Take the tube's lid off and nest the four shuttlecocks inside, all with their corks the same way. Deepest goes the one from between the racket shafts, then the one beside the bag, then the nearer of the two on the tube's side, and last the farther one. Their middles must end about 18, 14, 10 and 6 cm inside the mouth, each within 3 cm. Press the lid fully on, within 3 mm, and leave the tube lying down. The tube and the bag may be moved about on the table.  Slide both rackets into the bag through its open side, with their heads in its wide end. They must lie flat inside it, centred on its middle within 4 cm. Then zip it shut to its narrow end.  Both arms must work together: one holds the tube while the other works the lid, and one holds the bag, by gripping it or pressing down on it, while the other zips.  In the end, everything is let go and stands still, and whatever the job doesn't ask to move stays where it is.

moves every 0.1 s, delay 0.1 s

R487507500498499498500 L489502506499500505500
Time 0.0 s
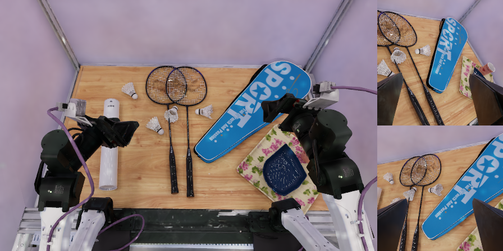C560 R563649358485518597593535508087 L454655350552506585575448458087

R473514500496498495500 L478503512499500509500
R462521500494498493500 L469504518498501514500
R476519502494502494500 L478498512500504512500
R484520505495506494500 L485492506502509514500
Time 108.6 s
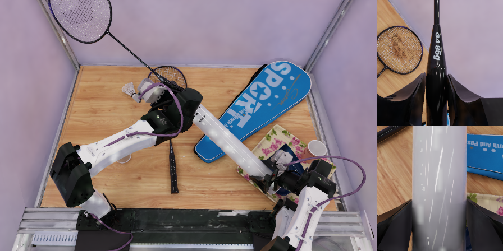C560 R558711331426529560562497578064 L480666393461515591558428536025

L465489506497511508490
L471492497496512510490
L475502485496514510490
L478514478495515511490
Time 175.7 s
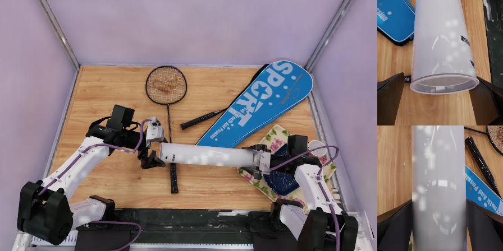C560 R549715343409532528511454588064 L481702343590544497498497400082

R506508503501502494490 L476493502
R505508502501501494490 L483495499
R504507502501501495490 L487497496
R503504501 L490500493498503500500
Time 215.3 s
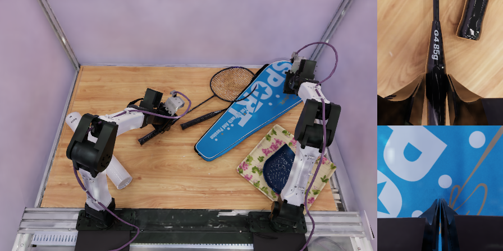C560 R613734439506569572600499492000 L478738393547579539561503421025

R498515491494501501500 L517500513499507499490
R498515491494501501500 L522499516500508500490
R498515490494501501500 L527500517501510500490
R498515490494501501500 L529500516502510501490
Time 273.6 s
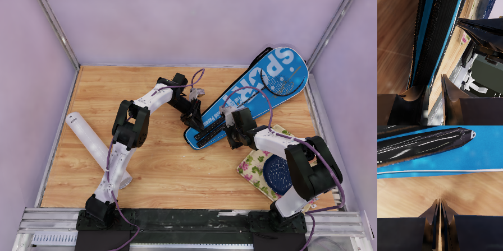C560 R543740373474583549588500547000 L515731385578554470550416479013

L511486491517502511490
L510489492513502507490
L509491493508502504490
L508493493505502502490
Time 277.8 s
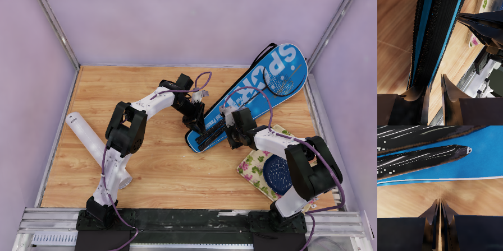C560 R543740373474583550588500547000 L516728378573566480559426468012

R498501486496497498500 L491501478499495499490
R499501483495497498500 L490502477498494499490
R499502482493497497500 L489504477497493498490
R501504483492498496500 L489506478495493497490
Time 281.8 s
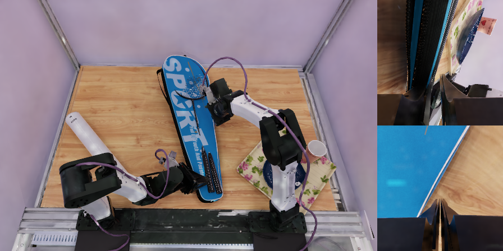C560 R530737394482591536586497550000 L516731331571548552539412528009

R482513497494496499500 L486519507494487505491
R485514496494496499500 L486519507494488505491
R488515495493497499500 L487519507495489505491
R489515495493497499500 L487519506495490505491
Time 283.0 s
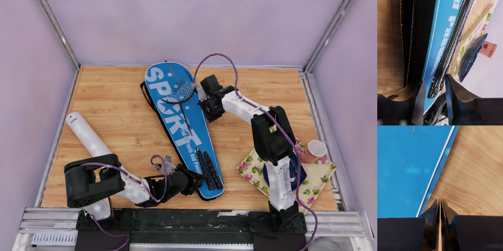C560 R522739397480592534584499554000 L512738333558557559538418542026

R499509493496499499500 L499495502503501499485
R499502496 L499494502504502499486
L499496501503502500487
L499498500502502501488
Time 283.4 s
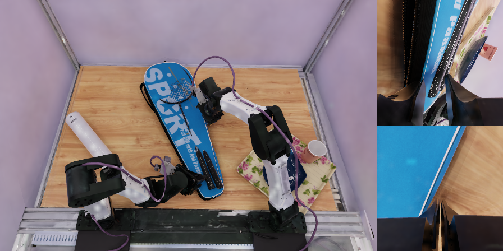C560 R522741395481594530583500555000 L512736334558554560536416541022

R500499502 L499500499501502501490
R500499502 L499501498501502501490
L500502498500501501491
L500502498
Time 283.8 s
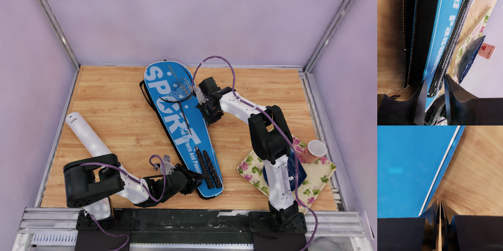C560 R522741395481593530583500555000 L512736334559554561536416540020

L501502498500501501509
L501503499
L501503499500501501514
L502503500500501501506
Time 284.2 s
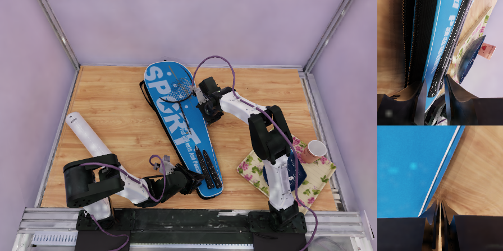C560 R522741395480593530583500555000 L511737334558555560538416540023

L504500501500501499511
L511490503502501495500
L512489503502501494505
L512488502502501494500
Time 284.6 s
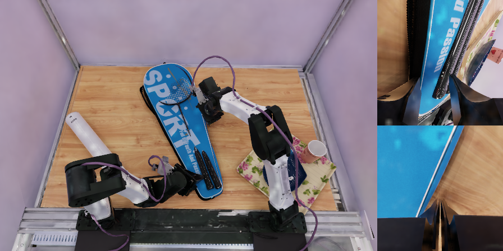C560 R522741395480593530583500555000 L509740334555558560541419541033

L512488502502501494500
L512489502502501495500
L512488502502501494500
L512488502502501495500
L511489502502501495500
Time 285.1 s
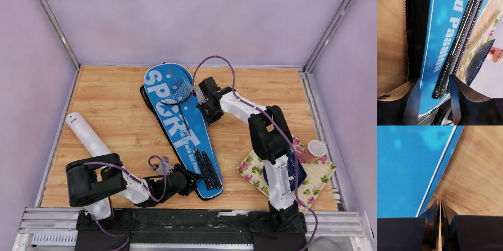C560 R522741395480593530583500555000 L510740334556558560540418541033

L510489502501501495500
L510489501501501496500
L509490501501501496500
L506491501501500496500
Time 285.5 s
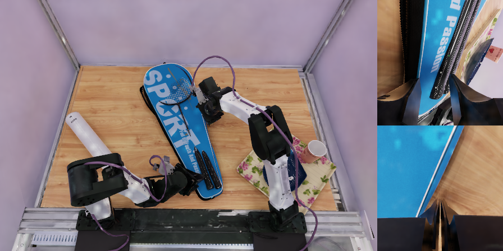C560 R522741395480593530583500555000 L511739334557557560540418540034

L504493501
L503494500
L503495500
L502496500
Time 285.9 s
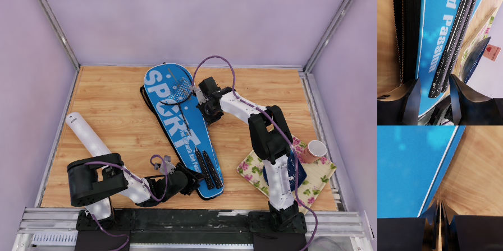C560 R522741395480593530583500555000 L512738334558555560539417540034

L501497501
L500498501
L501498501
L501498500
hold
L500498500
L500498501
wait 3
L501498500
R502485501 L494496493
R503470503 L487495485
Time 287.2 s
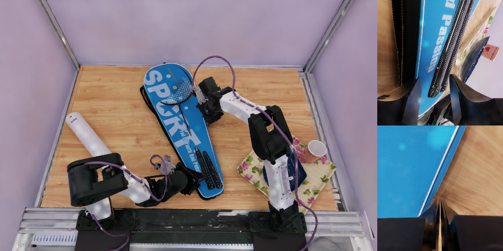C560 R522740396480593530583500555000 L512738334558555560538416540034

R505459503 L480494480
R497462511504498503500 L470499475500500503500
R492471518507498505500 L464505475500500507500
R491479520508497506500 L464509479500499509500
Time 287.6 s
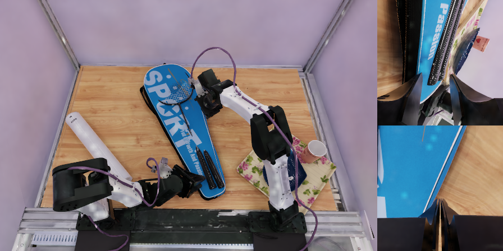C560 R519732400478592534583499556000 L510731329562550560533414538034

R485483528511497509500 L464503495501499514500
R481488535513497510500 L465498512503499520500
R479493538513497510500 L464497521505500524500
R477496540514497511500 L465501526505502531500
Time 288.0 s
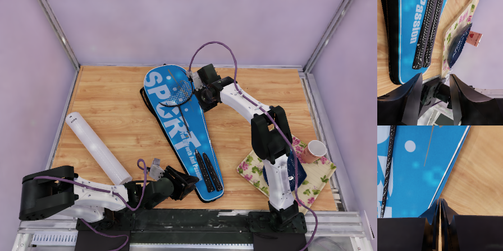C560 R515727407471586542582500557000 L504723329562547562531412536034

R477495541515496511500 L466509524504505535500
R477492541515496511500 L466514522502506537500
R477491542516496512500 L464515523502507536500
R477491542516497512500 L463516523501508535500
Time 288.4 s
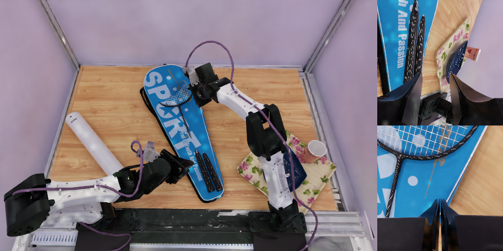C560 R508729417463578550581500559000 L498714340552552568544415530034

R478494540516497511500 L462515525501509533500
R484494530512498509500 L471518514499509527500
R490499521509498506500 L473520514498509525500
R495504513506498504500 L473524516497509525500
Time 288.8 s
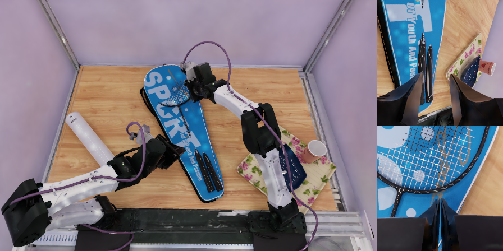C560 R502731426456568558579500561000 L490711351543557570561424525034

R497509510505499504500 L468524526497508526500
R500511507503499503500 L473521520497507521500
R501514503 L475520518497509520500
R503515500 L475520518496509520500
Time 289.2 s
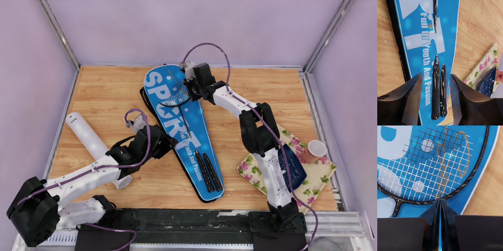C560 R500731429454565561579499561000 L483712360535561571570433523034

R504516500 L471520527497508521500
R504514499 L476519519496507518500
R504515499 L477519518496508518500
R504516499 L476518520496508518500
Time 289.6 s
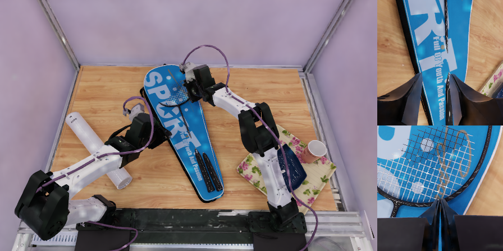C560 R500733429453564561579499561000 L477713369529564571578441520034

R504517499 L472517528497508519500
R505516499 L476518520496507517500
R505515498 L477518519496508517500
R506515497 L478517521496508517500
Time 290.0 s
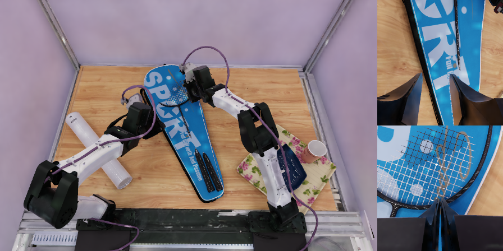C560 R500734429453563562579499561000 L470714379523565572585451518034

R506515496 L473516529497507518500
R506515496 L477517521496506515500
R506515496 L476517521496506515500
R506515495497500499500 L476516523496507516500
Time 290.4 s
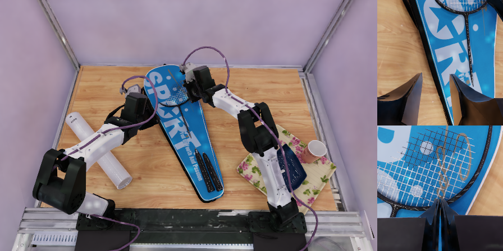C560 R499734430452562562579499562000 L464715389517567573591461515034

R507515494496500498500 L473514531497506517500
R507515493496500497500 L477515523496506514500
R507515493495500496500 L478518522496506515500
R507514493495501496500 L478519524496506515500
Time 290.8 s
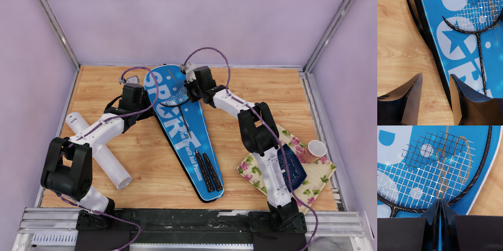C560 R499734430450560563578500562000 L458716398512567573595470512034

R507514493495501496500 L475519532497506517500
R507514493495501496500 L478518524497505514500
R507514493495501496500 L481522525497505513490
R506514492495500497500 L485526527497504513490
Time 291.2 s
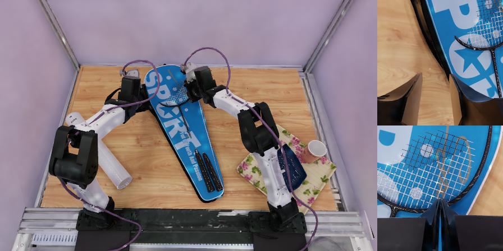C560 R499734430450560563578500562000 L453718408507567574598480508033

R506513492495500497500 L486529534497504514492
R506513493496500497500 L486529527497503513500
R505512494496500497500 L487528520496502512488
R505512494496501497500 L488524516497502510488
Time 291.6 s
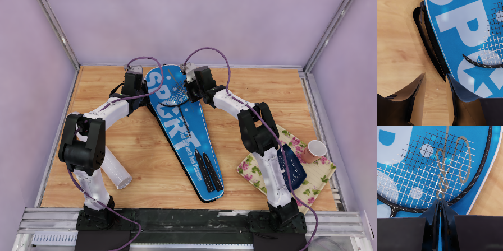C560 R499734430450560562578500562000 L451724418504567574599489505021

R505512494496501497500 L491522517497501509491
R505512494496501497500 L491524514497501508500
R505511494496501497500 L490524510496500508500
R505512494496501497500 L491522507496501507500
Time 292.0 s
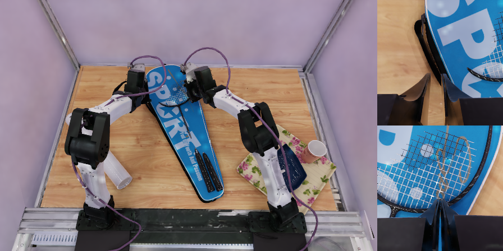C560 R499734430450560562578500562000 L451726423502566575600493503013

R505512494496501497500 L491520506496501506500
R505512494496501497500 L491519506496501506500
R505512494496501497500 L491519505496500506500
R505512494496501497500 L491521505495500506500
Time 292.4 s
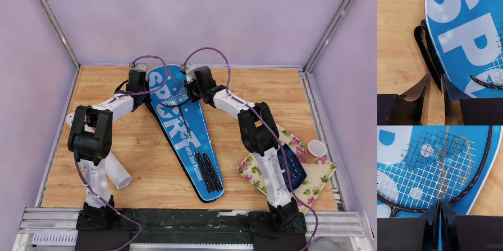C560 R499734430450560562578500562000 L451728426501566575600495503013

R505512494496501497500 L491520502495500506500
R505512494496501497500 L491518500495500505500
R505512494496501497500 L491517497495500505500
R505512494496501497500 L491515497495500504500
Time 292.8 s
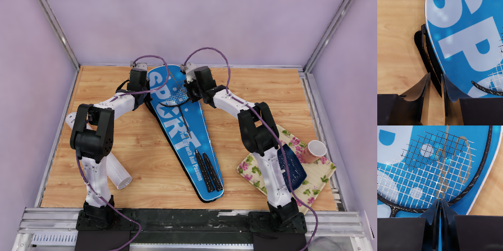C560 R499734430450560562578500562000 L451729428500566575600497503013

R505512494496501497500 L491515497495500504500
R505512494496501497500 L492516496495500504500
R505512494496501497500 L492515496495500504500
R505512494496501497500 L494512495495500503500
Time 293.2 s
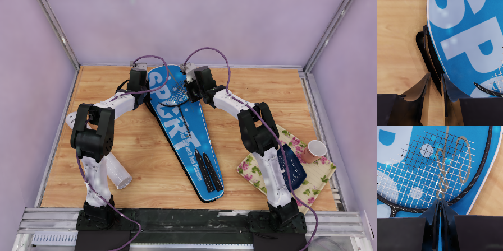C560 R499734430450560562578500562000 L450730428499566575600498503013

R505512494496501497500 L497507495496500502500
R506512494496501497500 L499503496
R505512494496501497500 L500501498
R505512494496501497500
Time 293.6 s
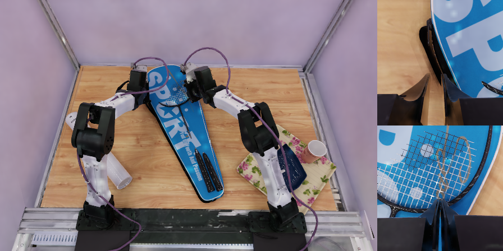C560 R499734430450560562578500562000 L449733427497569572600501503013

R505512494496501497500
R505512494496501497500
R505512494496501497500
R505511494496501497500 L498504506
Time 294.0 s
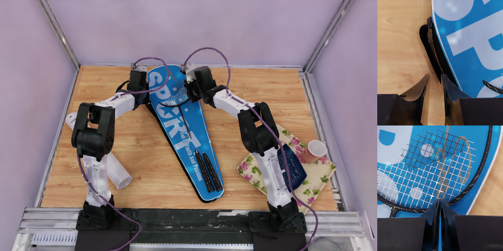C560 R499734430450560562578500562000 L449733427497569572600501503013

R505512494496501497500 L495510511
R505511494496501497500 L492515516501500499500
R505512494496501497500 L491517516
R505511494496501497500 L495511514
R505512494496501497500 L499504516504502498500
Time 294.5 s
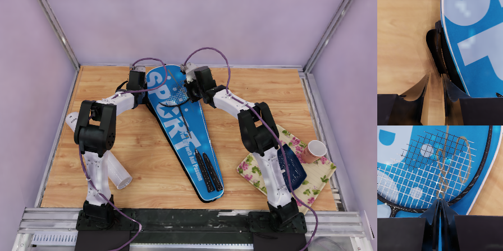C560 R499734430450560562578500562000 L445739430495571570600502505013

R505512494496501497500 L502499517505502498500
R505512494496501497500 L503499518505502498500
R505512494496501497500 L502500515504502498500
R505512494496501497500 L502501513503502498500
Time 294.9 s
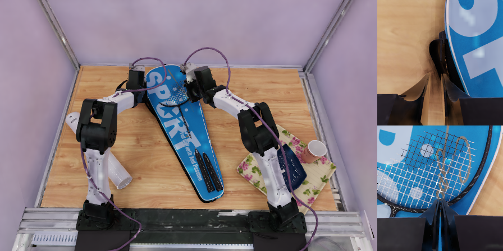C560 R499734430450560562578500562000 L444740434495570571600502505013

R505512494496501497500 L503500512503502498500
R505512494496501497500 L503499514503502498500
R505512494496501497500 L503499513503502498500
R505512494496501497500 L503499510502502498500
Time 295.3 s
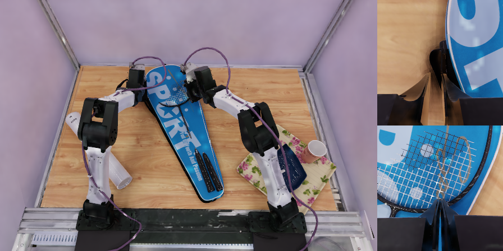C560 R499734430450560563578500562000 L444741436495569572600502505013

R505512494496501497500 L503500506502502498500
R505512494496501497500 L502498506502501498500
R505512494496501497500 L502496506503501498500
R505511494496501497500 L502497506503501498500
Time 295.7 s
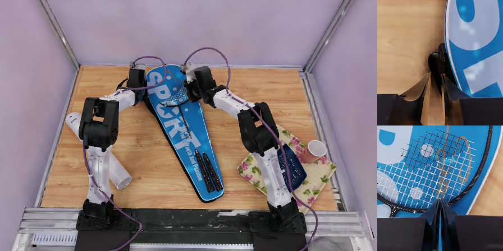C560 R499734430450560563578500562000 L444742437495570572600502504013

R505511494496501497500 L502496506503501498500
R505512494496501497500 L502497506503501498500
R505512494496501497500 L502497506503501498500
R505511494496501497500 L502496505
R505511494496501497500 L502496505
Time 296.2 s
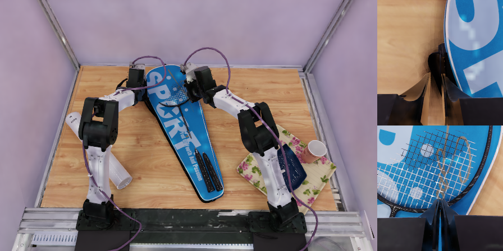C560 R499734431450560563578500563000 L445742437497570571600501504013

R505511494496501498500 L502497505
R505511494496501498500 L501497505
R504511493496501498500 L501497504
R504511493496500498500 L500497503
